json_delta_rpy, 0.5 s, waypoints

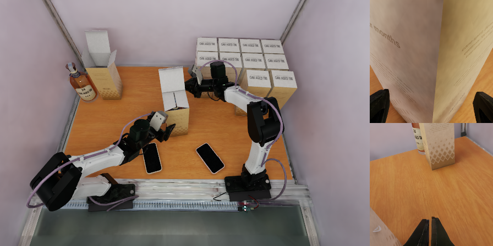R 425 -40 203, 28 91 -31, 93 -34 -14, 3. L 265 43 160, 68 -65 -35, -69 -72 1, 70. Camera -183 14 945, 48 -5 -87, -8 -100 2

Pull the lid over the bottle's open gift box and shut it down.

{"right": {"position": {"x": -13.5, "y": 14.1, "z": 95.0}, "rotation": {"roll": -3.5, "pitch": -6.0, "yaw": -0.1}}, "left": {"position": {"x": 10.2, "y": -4.4, "z": 34.4}, "rotation": {"roll": -4.1, "pitch": -4.9, "yaw": 1.0}, "grip": 0.76}}
